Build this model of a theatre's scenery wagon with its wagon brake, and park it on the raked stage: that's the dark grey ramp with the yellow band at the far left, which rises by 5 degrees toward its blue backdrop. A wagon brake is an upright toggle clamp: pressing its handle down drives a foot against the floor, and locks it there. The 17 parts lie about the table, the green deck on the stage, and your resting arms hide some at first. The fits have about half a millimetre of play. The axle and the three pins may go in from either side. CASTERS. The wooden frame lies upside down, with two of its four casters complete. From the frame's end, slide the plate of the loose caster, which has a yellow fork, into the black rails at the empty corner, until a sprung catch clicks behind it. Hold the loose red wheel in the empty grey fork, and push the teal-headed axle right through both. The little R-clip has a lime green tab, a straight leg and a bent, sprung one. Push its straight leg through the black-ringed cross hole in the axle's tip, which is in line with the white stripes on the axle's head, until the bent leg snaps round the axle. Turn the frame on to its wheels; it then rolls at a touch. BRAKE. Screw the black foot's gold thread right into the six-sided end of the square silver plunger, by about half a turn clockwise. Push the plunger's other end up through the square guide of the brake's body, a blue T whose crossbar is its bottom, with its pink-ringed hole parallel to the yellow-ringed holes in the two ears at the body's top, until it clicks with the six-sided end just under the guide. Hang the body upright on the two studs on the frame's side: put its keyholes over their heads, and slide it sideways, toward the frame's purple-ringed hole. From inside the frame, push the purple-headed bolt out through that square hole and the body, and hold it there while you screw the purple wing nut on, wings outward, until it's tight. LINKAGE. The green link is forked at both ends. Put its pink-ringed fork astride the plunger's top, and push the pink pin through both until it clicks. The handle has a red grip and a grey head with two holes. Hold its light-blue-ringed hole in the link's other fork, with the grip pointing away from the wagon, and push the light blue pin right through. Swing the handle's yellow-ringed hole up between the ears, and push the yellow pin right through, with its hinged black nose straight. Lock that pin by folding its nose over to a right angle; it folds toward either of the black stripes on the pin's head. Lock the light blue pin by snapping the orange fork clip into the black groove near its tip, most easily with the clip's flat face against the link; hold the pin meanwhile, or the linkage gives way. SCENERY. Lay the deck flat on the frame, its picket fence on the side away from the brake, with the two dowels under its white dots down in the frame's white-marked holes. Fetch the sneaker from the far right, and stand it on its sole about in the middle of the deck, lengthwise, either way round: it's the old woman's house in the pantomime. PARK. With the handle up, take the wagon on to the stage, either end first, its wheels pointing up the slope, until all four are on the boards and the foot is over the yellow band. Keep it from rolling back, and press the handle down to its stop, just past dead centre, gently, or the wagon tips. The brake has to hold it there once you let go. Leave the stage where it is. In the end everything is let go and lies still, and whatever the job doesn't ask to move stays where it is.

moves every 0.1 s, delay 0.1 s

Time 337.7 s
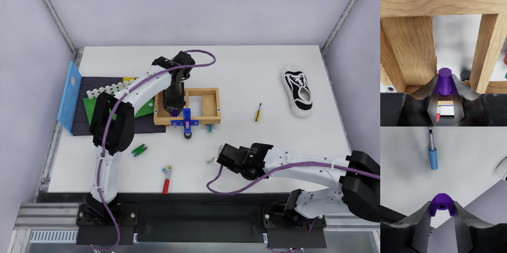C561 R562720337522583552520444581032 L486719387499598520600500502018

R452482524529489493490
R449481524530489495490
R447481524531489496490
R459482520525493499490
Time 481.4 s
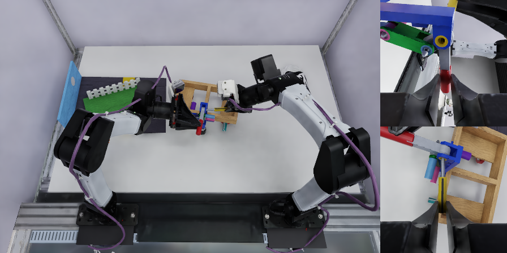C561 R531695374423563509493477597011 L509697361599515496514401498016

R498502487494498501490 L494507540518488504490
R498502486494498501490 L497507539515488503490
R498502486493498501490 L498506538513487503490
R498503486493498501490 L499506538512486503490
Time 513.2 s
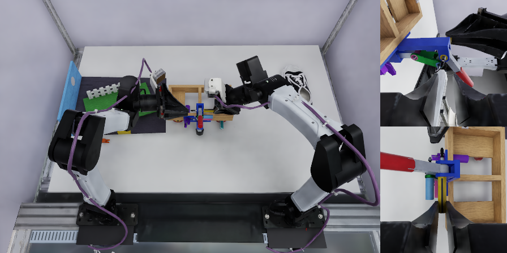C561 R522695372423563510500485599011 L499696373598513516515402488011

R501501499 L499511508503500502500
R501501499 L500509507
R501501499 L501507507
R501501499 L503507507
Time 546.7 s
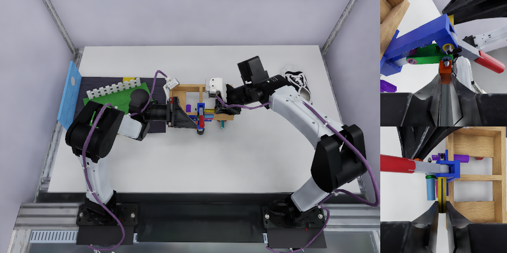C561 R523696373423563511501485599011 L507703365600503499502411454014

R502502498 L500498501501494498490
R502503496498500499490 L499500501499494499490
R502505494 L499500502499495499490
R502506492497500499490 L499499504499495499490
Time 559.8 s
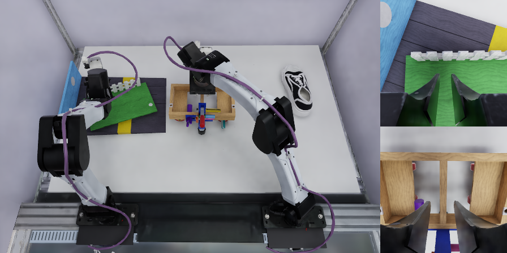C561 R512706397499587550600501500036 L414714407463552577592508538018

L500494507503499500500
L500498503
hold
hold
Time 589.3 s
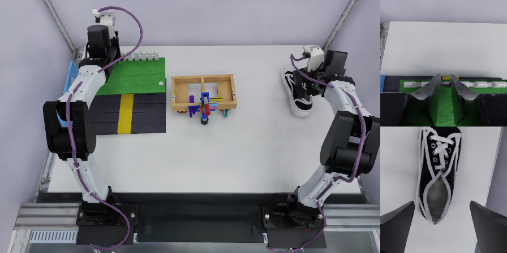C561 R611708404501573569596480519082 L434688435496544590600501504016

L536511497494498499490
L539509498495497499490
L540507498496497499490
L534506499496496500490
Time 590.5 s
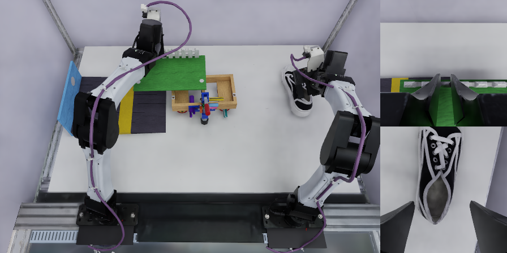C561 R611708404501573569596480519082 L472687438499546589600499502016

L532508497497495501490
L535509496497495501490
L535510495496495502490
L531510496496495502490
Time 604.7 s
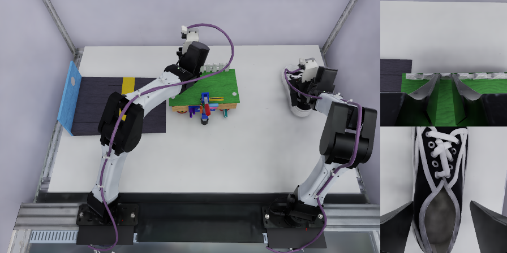C561 R612724409502566575597480515078 L499701428494547588600502506019

R498508500500500501472 L507463472502499497500
R499507500500501500478 L508457467501498496500
R499507500500501500478 L508461465500497496500
R499507500500501500478 L508470463498496497500
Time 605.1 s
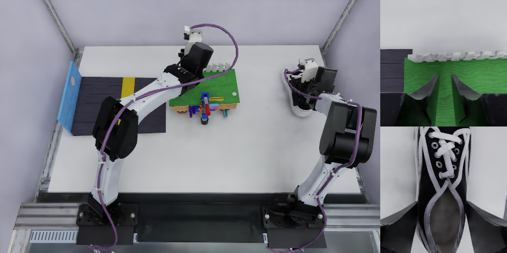C561 R612725409501566575597480515068 L502694418496551586600503503019

R499507500 L509474463498495498500
R499507500 L509473462498495497500
R499507500 L507472474501495496500
R499507500 L507468474501494495514
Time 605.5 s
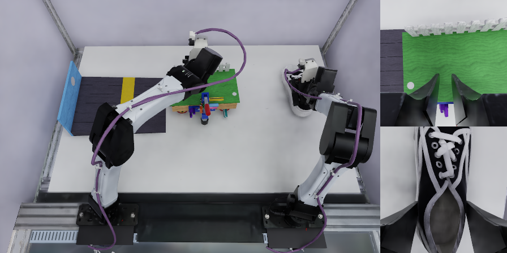C561 R612725409501566575597480515068 L506690403496559581600505501019

R499507500 L506466474501494495514
R499507500 L509465468500494496511
R499507500 L508470474501495496500
R499507500 L507471472501495496500
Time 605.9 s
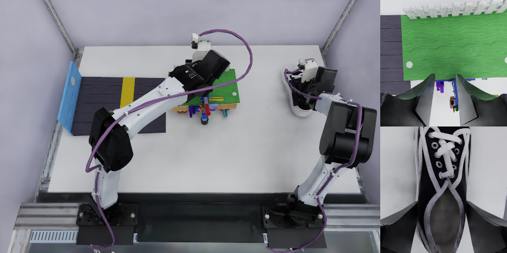C561 R612725409501566575597480515068 L508686395496562578600504502032

R499507500 L505472471500494497500
R499507500 L507470466499494497500
R499507500 L506472475501495496500
R499507500 L507478473500495497500
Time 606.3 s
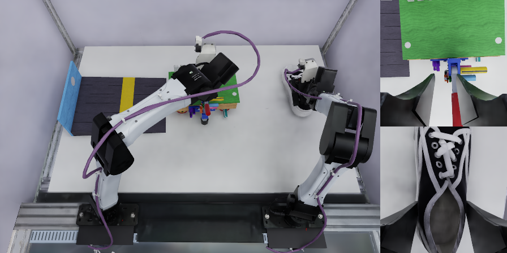C561 R612725409501566575597480515068 L511679384497566575600502503032

R499507500 L505484472499495499500
R499507500 L507479468498495499500
R499507500 L509483476500495499500
R499507500 L509498479499495501500
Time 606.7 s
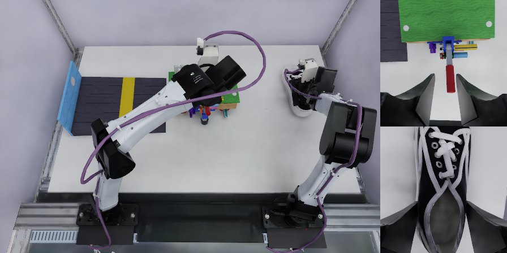C561 R612725409501566575597480515068 L513671373499569572600499503032

R499507500 L506513483498495503500
R499507500 L507516485498495503500
R499507500 L509512490500496501500
R499507500 L508513497501496501500
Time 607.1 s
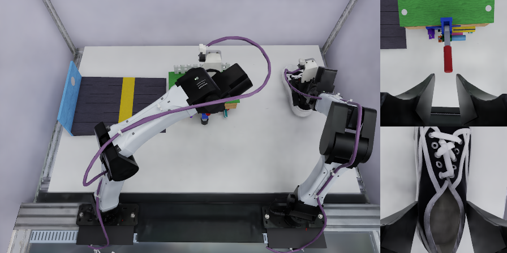C561 R612725409501566575597480515068 L514672364497573568600500504032

R499507500 L507516504503496500500
R499507500 L507518507503497500500
R499507500 L507517508504497500500
R499507500 L511506510506498496500
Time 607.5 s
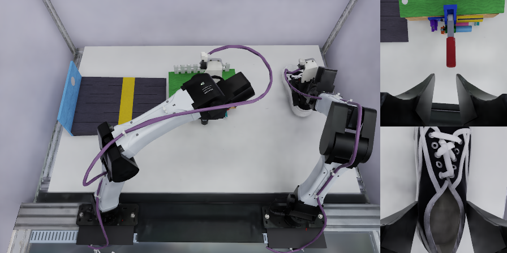C561 R612725409501566575597480515068 L513677362493575566600505505032

R499507500 L512501510507498494500
R499507500 L511501510507498494500
R499507500 L510497509507498494500
R499507500 L511494510507498494500
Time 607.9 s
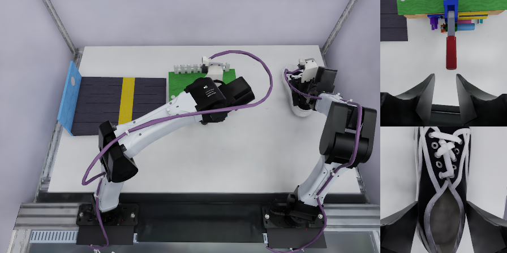C561 R612725409501566575597480515068 L514681362492575565600506505032

R499507500 L511491510507498494500
R499507500 L510492509507498494500
R499507500 L509492509507498494500
R499507500 L509492509507498494500
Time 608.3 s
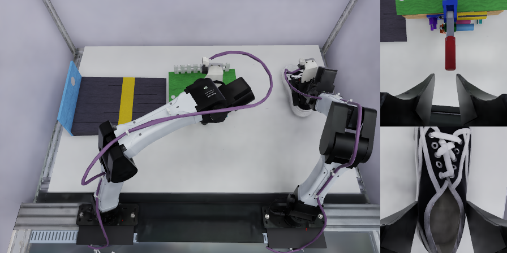C561 R612725409501566575597480515068 L514681363493575566600505505032

R499507500 L508492508506498495500
R499507500 L505494506505498497500
R499507500 L503496504503499499500
R499507500 L501498502
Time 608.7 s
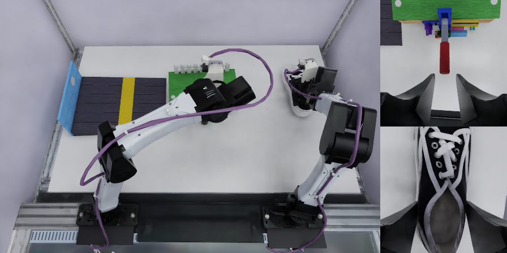C561 R612725409501566575597480515068 L516680364495572569600501507032

R499507500
R499507500
R499507500
R499507500
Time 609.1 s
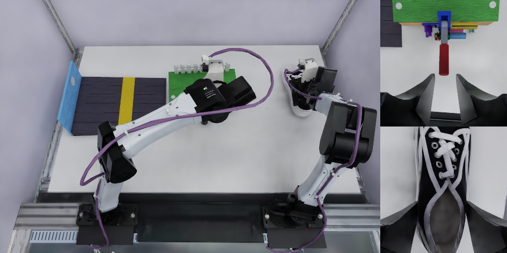C561 R612725409501566575597480515068 L516680365494571570600501507032

R499498501 L500504500
R499490502501500500490 L499509500500501500500
R499481502 L498513502
R500473503502500500490 L497517502500502500500
R499465503503499500490 L498514506
R499458503504498499490 L499511509
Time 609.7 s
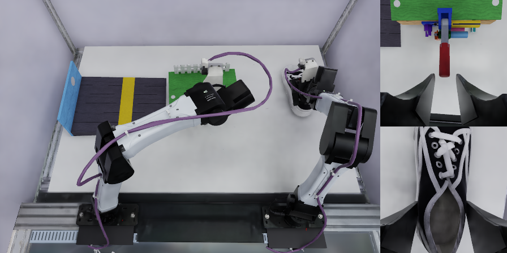C561 R612724408501567574597481516068 L516684365495571570600500507032

R494446499504491499490 L500510511
R489435497506485499490 L499511513
R484427495508477499490 L497510510
R480423494510472499490 L497508507
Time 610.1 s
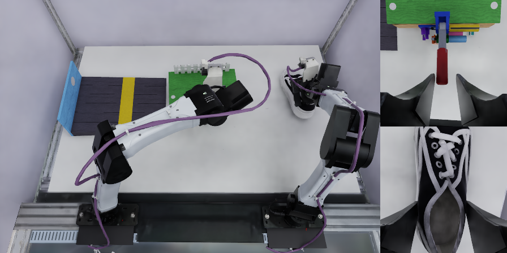C561 R610720404497572569596483522068 L516685367496570571600499507032

R477425495510469499490 L498507503499502501486
R474431494510467499490 L497507501498502502486
R471440492509466500490 L497506501498502502489
R469446490509466501490 L497505500498502501500
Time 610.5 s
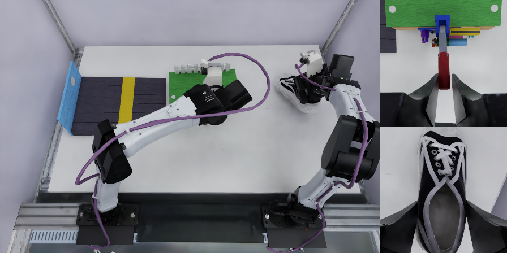C561 R607707400480572567589484543068 L517686368496569572600499507019

R469450489509466501490 L497505500
R469450490510465501490 L497504499
R475455495511473502490
R475458495511474502490
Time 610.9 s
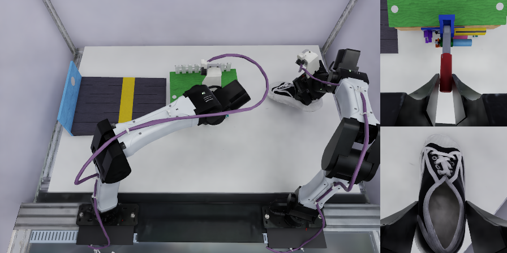C561 R600699396461572557572485568067 L515687369496570571600500506019

R476463495510476503490
R477465495509477503490
R480468498509482504490
R482472499508484505490
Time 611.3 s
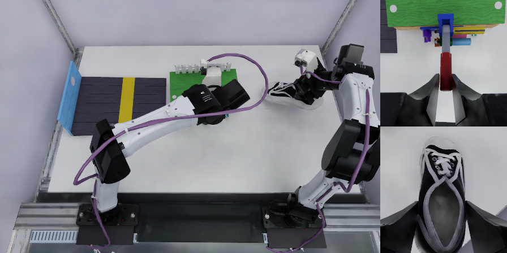C561 R597694393453571552560482578067 L516687368497571571600499505019

R482477499507485505490
R482477499506485505490
R482475500507485505490
R481474500507485506490
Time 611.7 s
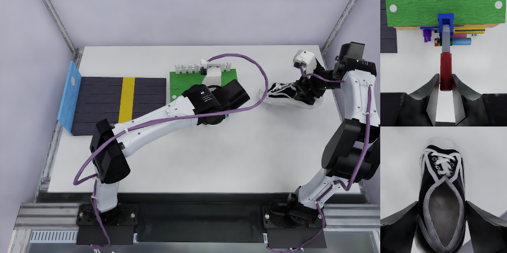C561 R595693392448572547552483584067 L516687368497571571600499505019

R481475500507486506490
R482477500506488507490
R484479501506491507490
R485480502506493507490
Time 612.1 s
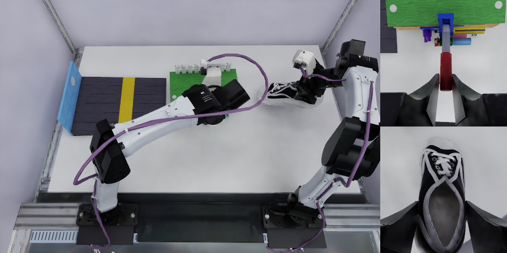C561 R594692391445572543546483587067 L516687368497571571600499505019

R486481503506494507490
R486480504507495507490
R487480505507495507490
R487481505506495507490
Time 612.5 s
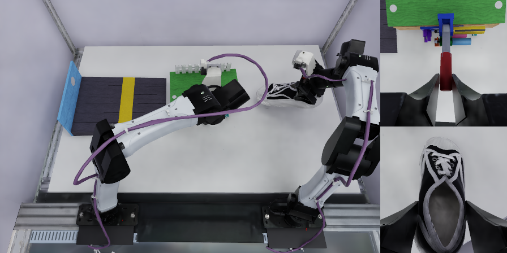C561 R594691391444571542544483588067 L516687368497571571600499505019

R489484504505496506490
R491490502503497505490
R493498499501498503490
R496501498
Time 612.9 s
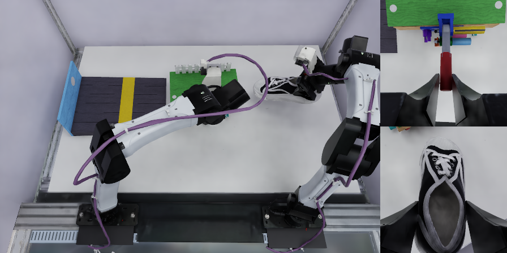C561 R591686392439566544542480588067 L516687368497571571600499505019

R498502499
R500503499
R500503498
R501503499
R500502499
R500502499
R500502499
R501502499
R501502499
R501502499
R501502499
hold
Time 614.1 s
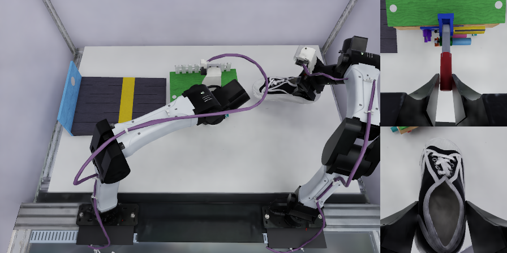C561 R591687392438566544542480589067 L516687368497571571600499505019

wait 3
R501489500
R500477500
R495468501501500501490
R490460505502499502490
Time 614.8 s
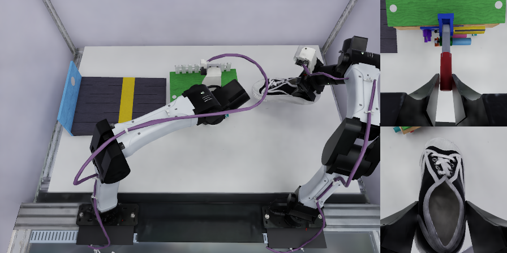C561 R591683391438566543542481589067 L516687368497571571600499505019

R478468509502497504490
R464477510501495507490
R455484512500494510490
R452485514501493512490
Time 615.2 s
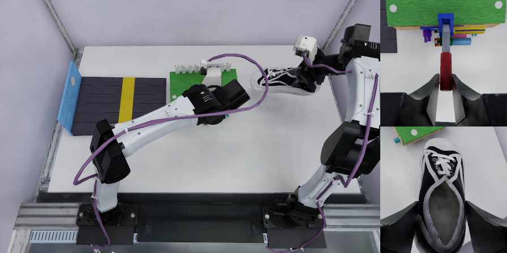C561 R586676393437564544539478589067 L516687368497571571600499505019

R452483518503493513490
R452481521505492513490
R450481522507489513490
R448482521507487514490
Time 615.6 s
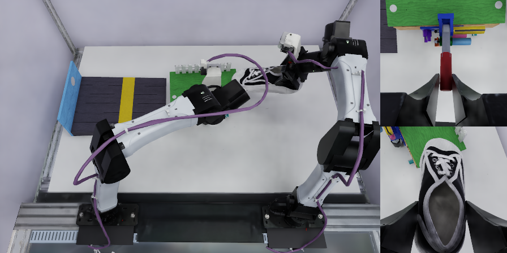C561 R572675395428559537534483593067 L516687368497571571600499505019

R461483518507489512490
R461484517507489512490
R458483516507488513490
R464482515507489511490
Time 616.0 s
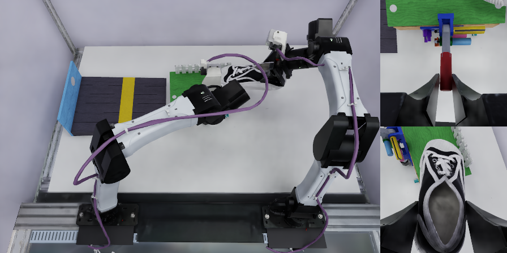C561 R560675398420551530525484595067 L516687368497571571600499505019

R458483515506487512490
R456483515506486513490
R453484516506486513490
R450485514505485513490
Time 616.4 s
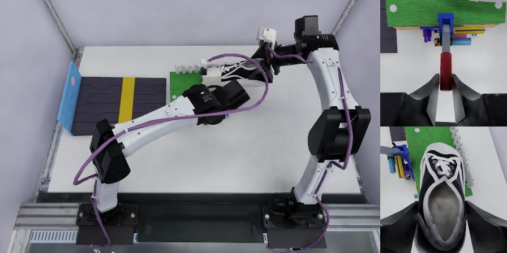C561 R550675401413544522516483597067 L516687368497571571600499505019

R449485513504485512490
R452483512504486512490
R465483509504490510490
R469484507504491509490
